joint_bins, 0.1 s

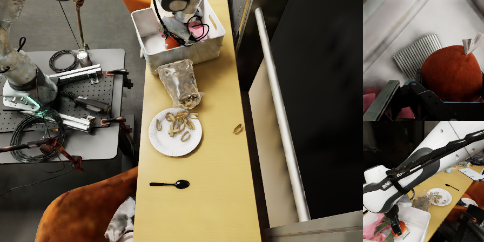R joints 18 45 7 -88 1 118 -42, 569 275 81, -29 -1 -96, -87 43 26, 69. Camera 618 -590 956, 0 46 -89, 100 0 0

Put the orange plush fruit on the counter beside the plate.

128 128 128 130 124 126 117 81
